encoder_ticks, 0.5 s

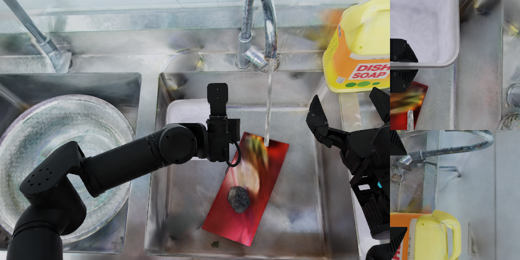R joints 6 -7 -11 -160 -18 73 2, 482 -229 249, 96 14 -25, 14 -99 -1, 108. L joints -60 25 -80 -91 119 20 74, 510 6 -30, 41 0 -91, 0 -100 0, 10. Camera 153 -1 868, 36 9 -93, 4 -100 -9
2113,1973,1923,228,1845,2880,2072,108,1366,2337,1138,1016,3406,2275,2890,10

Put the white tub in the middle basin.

2113,1973,1923,228,1845,2880,2072,108,1372,2281,1100,1109,3377,2284,2881,0
